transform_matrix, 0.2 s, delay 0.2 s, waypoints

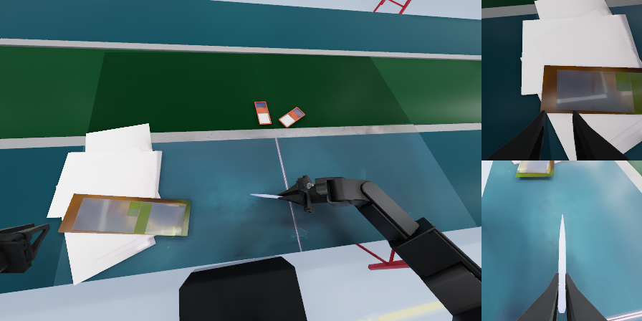R 398 -110 66, 17 78 -60, 98 -20 1, 7. L 377 507 137, 64 -9 -76, -15 -99 0, 29. Camera 272 111 647, 41 -17 -90, -15 -98 12
right matrix: 0.113 0.979 0.171 0.398 0.594 -0.204 0.778 -0.110 0.797 0.014 -0.604 0.066; gripper: 0.007
left matrix: 0.751 -0.146 0.643 0.377 -0.114 -0.989 -0.091 0.507 0.650 -0.005 -0.760 0.137; gripper: 0.029

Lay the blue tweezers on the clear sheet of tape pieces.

right matrix: 0.105 0.982 0.155 0.387 0.578 -0.187 0.795 0.016 0.809 0.006 -0.587 0.071; gripper: 0.000
left matrix: 0.755 -0.143 0.640 0.376 -0.109 -0.990 -0.093 0.507 0.647 0.001 -0.762 0.136; gripper: 0.030
